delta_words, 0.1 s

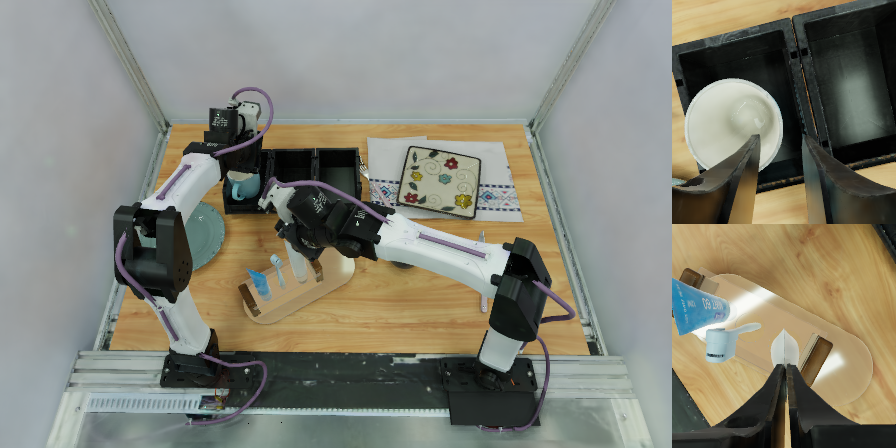R -93 754 388, -62 70 36, 50 0 86, 0. L -221 802 649, 16 70 70, 97 0 -23, 30. Camera 952, -1 86 50, 100 1 0

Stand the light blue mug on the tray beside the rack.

R up 1 open 24 L down 8 away 3 tipnear 1 close 1
